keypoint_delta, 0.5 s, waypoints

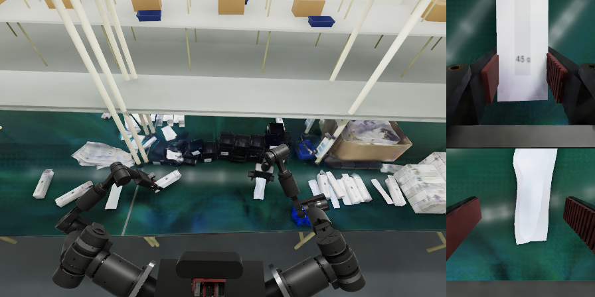R 254 1137 655, 4 97 22, 98 0 -21, 83. L -364 1158 621, 30 92 24, 62 0 -79, 38. Camera 1248, 2 78 62, 100 -3 0

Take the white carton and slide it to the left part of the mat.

R500500500495499501504500499 L456559505492500508503500491
